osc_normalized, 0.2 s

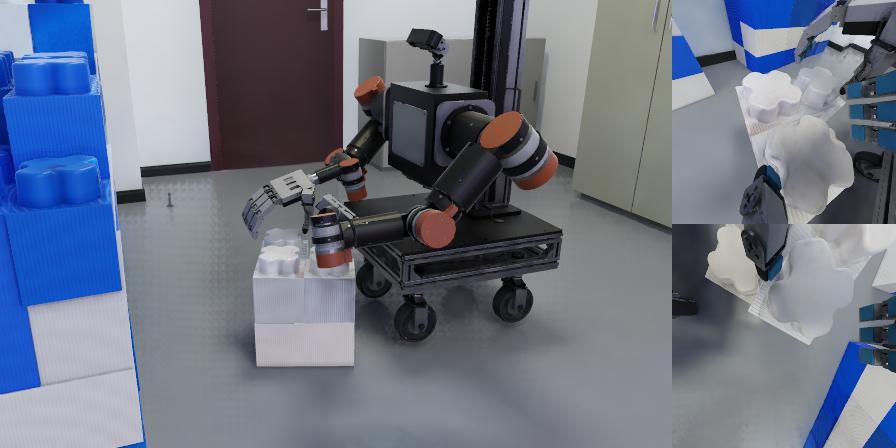R 471 -80 368, -14 -27 -95, -90 44 0, 131, tips -102 -37 149, -157 -192 133, -128 -210 130, -100 -229 128. L 417 140 373, 54 -19 -82, -11 -98 15, 125, tips -104 41 146, -146 189 136, -116 204 136, -83 215 135. Camera 943 1677 1041, -32 -88 -34, -94 34 0

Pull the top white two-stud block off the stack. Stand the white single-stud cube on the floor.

[0.002, 0.004, -0.137, 0.004, 0.015, 0.015, -0.86, 0.000, 0.000, 0.000, 0.000, 0.000, 0.000, 0.000, 0.000, 0.000, 0.000, 0.000, 0.000, -0.002, -0.002, -0.137, 0.000, 0.000, 0.000, -0.74, 0.000, 0.000, 0.000, 0.000, 0.000, 0.000, 0.000, 0.000, 0.000, 0.000, 0.000, 0.000]
